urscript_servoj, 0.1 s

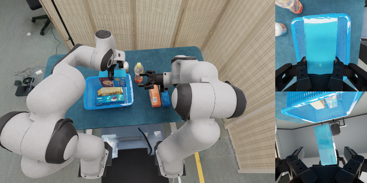R joints 28 0 -33 -150 85 101 -4, 419 -55 240, 11 97 -20, -98 15 16, 85. L joints -10 -19 -8 -138 -1 119 27, 423 116 296, 2 3 -100, -100 -3 -2, 45. Camera -120 -35 1100, 47 -1 -89, -1 -100 0
servoj([0.4823, -0.0080, -0.5721, -2.6101, 1.4817, 1.7627, -0.0742]) # right
rq_move(0) # right
servoj([-0.1766, -0.3289, -0.1323, -2.4005, -0.0172, 2.0853, 0.4645]) # left
rq_move(119) # left

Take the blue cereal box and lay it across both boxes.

servoj([0.4674, 0.1026, -0.5764, -2.5544, 1.4789, 1.5936, -0.1877]) # right
servoj([-0.1911, -0.3777, -0.1392, -2.4270, -0.0611, 2.0538, 0.4311]) # left
rq_move(179) # left
